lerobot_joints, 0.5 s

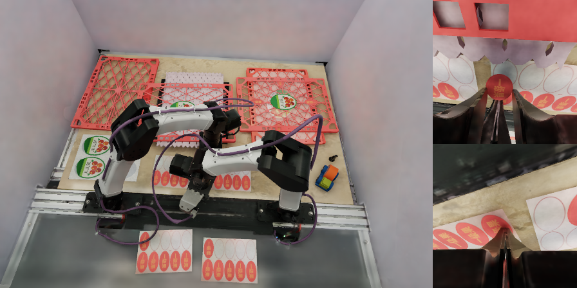R joints 77 104 60 -45 1 -84, 104 -17 14, 1 1 -100, 34 94 1, 0. L joints -57 123 93 -64 0 -60, 173 -23 36, -5 7 -100, 4 -100 -7, 32. Camera -180 -47 867, 46 0 -89, 5 -100 2
{"right_j1.pos": 76.8, "right_j2.pos": 103.8, "right_j3.pos": 60.3, "right_j4.pos": -45.3, "right_j5.pos": 0.6, "right_j6.pos": -83.6, "right_grip.pos": 0, "left_j1.pos": -57.5, "left_j2.pos": 123.0, "left_j3.pos": 92.6, "left_j4.pos": -64.3, "left_j5.pos": 0.1, "left_j6.pos": -60.0, "left_grip.pos": 36}

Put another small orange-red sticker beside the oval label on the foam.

{"right_j1.pos": 76.2, "right_j2.pos": 104.5, "right_j3.pos": 57.7, "right_j4.pos": -42.7, "right_j5.pos": 0.6, "right_j6.pos": -84.3, "right_grip.pos": 0, "left_j1.pos": -57.8, "left_j2.pos": 120.4, "left_j3.pos": 94.4, "left_j4.pos": -66.0, "left_j5.pos": -0.5, "left_j6.pos": -60.4, "left_grip.pos": 23}
